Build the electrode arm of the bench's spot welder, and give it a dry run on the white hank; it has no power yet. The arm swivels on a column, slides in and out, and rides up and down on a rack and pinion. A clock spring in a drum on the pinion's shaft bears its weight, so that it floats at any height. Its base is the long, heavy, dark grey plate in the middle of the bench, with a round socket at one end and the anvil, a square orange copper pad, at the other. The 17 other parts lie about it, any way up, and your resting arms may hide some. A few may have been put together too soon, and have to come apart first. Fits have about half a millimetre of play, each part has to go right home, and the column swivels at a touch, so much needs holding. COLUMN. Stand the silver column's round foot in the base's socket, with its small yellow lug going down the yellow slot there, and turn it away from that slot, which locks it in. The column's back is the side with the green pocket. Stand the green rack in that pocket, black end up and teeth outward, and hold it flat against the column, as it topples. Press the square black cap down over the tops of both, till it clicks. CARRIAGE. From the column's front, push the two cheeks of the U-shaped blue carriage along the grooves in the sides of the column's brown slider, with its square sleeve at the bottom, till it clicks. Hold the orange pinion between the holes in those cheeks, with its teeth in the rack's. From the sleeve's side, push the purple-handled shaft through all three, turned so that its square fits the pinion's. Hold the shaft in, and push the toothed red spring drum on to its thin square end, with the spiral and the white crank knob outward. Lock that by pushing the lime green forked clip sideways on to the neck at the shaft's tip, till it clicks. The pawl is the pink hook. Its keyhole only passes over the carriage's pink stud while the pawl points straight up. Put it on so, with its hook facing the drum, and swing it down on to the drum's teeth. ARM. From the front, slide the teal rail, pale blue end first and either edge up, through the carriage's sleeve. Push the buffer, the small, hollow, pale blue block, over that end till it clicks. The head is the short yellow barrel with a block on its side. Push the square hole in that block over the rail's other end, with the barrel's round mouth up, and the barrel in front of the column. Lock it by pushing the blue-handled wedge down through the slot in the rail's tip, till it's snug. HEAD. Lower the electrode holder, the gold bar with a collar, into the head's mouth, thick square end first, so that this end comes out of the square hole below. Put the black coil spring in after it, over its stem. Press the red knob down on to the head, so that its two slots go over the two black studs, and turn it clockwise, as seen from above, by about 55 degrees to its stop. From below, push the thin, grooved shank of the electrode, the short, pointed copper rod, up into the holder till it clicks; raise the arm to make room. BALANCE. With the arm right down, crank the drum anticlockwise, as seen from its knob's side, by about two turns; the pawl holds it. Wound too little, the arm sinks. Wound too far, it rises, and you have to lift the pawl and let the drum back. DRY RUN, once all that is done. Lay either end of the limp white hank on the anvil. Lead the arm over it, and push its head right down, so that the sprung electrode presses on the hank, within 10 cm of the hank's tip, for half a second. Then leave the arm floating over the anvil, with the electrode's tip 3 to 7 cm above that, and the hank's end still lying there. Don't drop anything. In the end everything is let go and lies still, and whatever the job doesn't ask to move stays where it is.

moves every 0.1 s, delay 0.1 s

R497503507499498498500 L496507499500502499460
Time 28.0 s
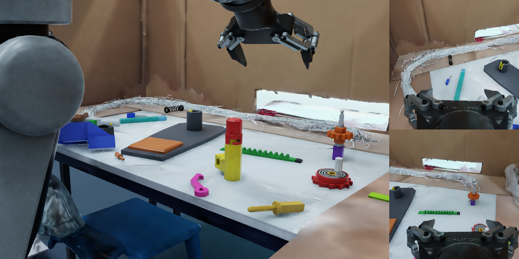C514 R536515412539560570588500452101e427482319 L417519527568559543552503414101e302445434

R494505515498495497500 L492513498501504498460
R486509531497490494500e523490479 L482529497501508496460
R483512543495486490500e533490475 L476539495501512494472
R474517549494483490500 L467550497501512495484
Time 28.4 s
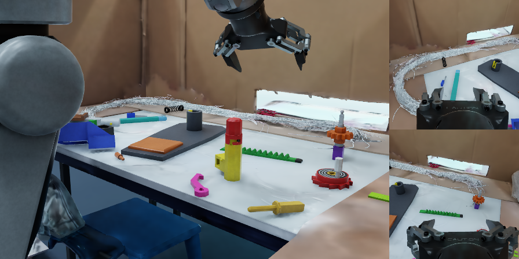C514 R534518420537560571591490460101e432481316 L415525525576553536542502409056e302445436

R475515553495483490500 L467551497502513495493
R476516554495483490500 L466553496502513495500
R477517553494483490500 L466552497502513495500
R476517552494483490500 L467551497501512495500
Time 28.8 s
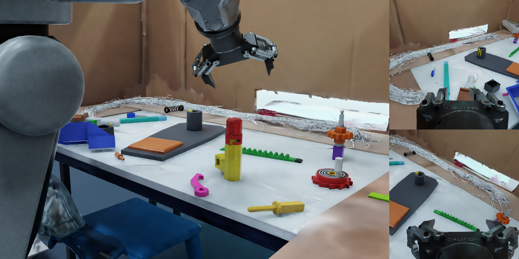C514 R524525441530562573595473485101e449485314 L405543522588543521522502402045e303452444

R477516552495482489500 L468548497501512495500
R477517552494483489500 L475537498501508497500
R478518551494483489500e542527536 L481527501501504499500e514531499
R478516550495483490500e533526541 L490513500e511525489
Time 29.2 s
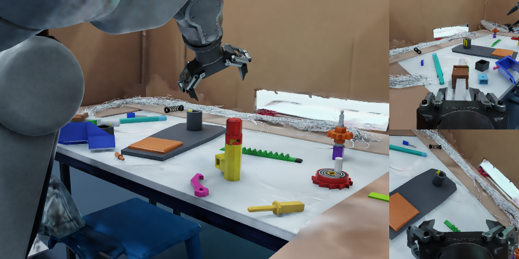C514 R515532462522564573590457511101e470493322 L396558520593536507506504400045e307463453

R480515548495485491500 L495505502
R485511536496489493500 L499501502
R490508525497493495500
R496505511498497498500e495509515 Le505510490
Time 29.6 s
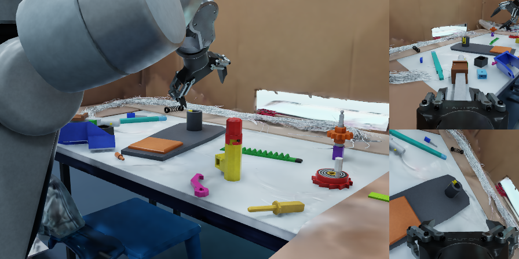C514 R507537479516567573580448530101e481501335 L394560520593536506505504400045e310469450

R499501504e489507507 Le505510490
hold
hold
hold
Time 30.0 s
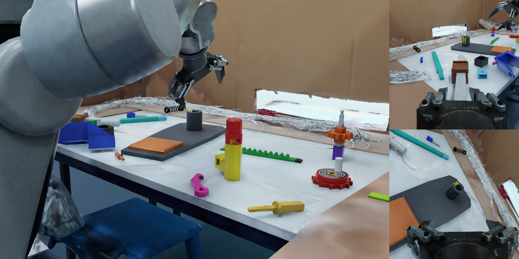C514 R507538481516567572579447532101e480503339 L394560521593536507505504400045e311471449

hold
hold
hold
hold
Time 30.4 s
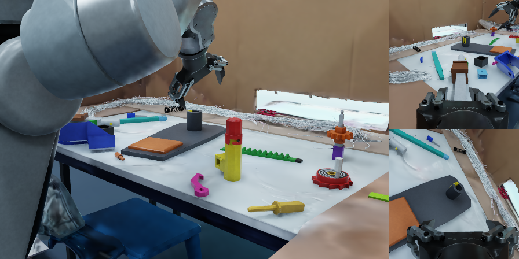C514 R507538481516567572579447532101e480503339 L394560520593536507505504400045e311471448

hold
L507503499
L515506497499499500500
L522507497
L524507497500499500500e511518488
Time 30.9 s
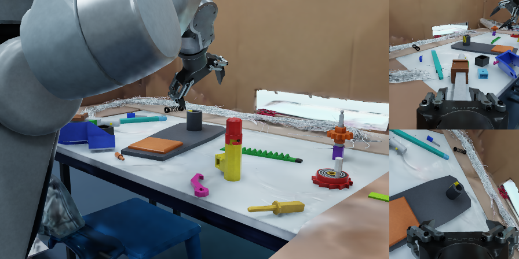C514 R507538481516567572579447532101e480503339 L398562520593536507506503400045e312473447

L522505500e512519489
L519503501
L513502503
L509502500
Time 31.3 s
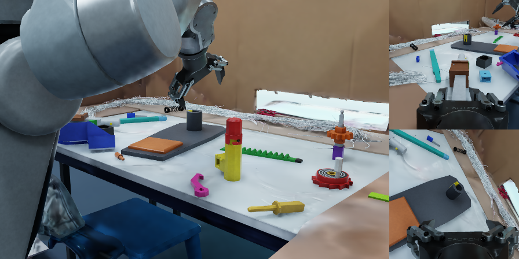C514 R507538481516567572579447532101e480503339 L405565520593537508507504400045e316479445

L505501500500500500460
L502500499500500500460e503504496
L501499499500500499468e503504496
L501499501500500499476
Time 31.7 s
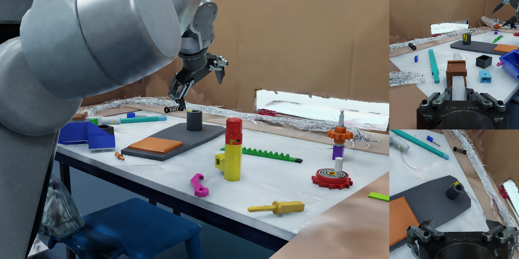C514 R507538481516567572579447532101e480503339 L407566520593537508507503400024e317480444

L501499501500500500476
L501499501500500500476
L500494501
L500490501
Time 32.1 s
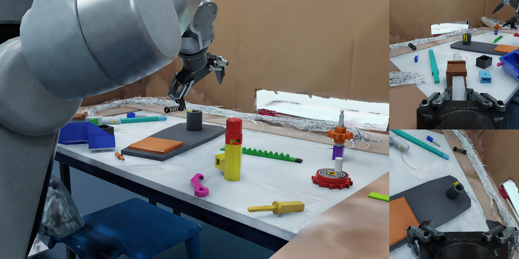C514 R507538481516567572579447532101e480503339 L407565520593537508507503400024e317480444

L509478500504504502490
L518468501509508504490
L535458500516516508490e490485510
L546455498521521512490e490485521
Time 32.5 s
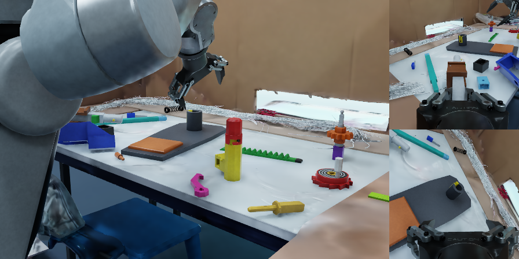C514 R507538481516567572579447532101e480503339 L411557519589546501495513401024e313474448

L556448498524525512490
L558449496525527513490
L558449495525527513490
L558450493524527513490
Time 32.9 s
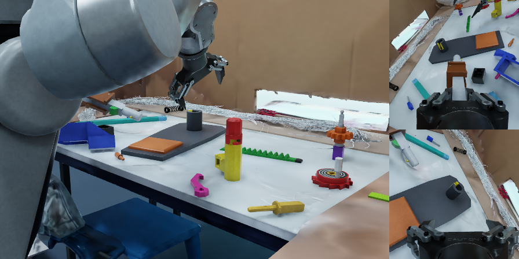C514 R507538481516567572579447532101e480503339 L429542519577564491460537416024e312468462

L557453492524527514490
L554456491523527514490
L532473492514517509490
L523484494511512507490
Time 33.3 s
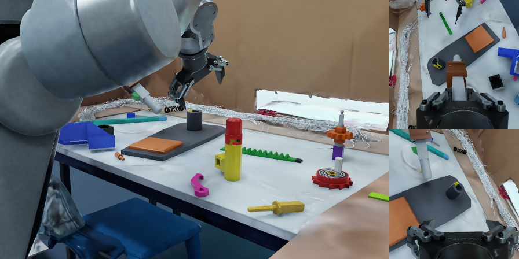C514 R507538481516567572579447532101e480503339 L451525518558581490427547450024e321460494

L523488496510511507490
L542474496517518509490
L554474494522524514490
L569468492524528514490e616511561
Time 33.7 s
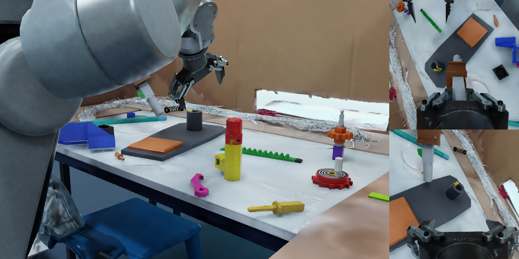C514 R507538481516567572579447532101e480503339 L465518517540592499410539483024e344462512

L569471493524527515490e611452567
L562476499526526517490e607408559
L560478502527526518490e607398538
L559478504527525517490e606402514
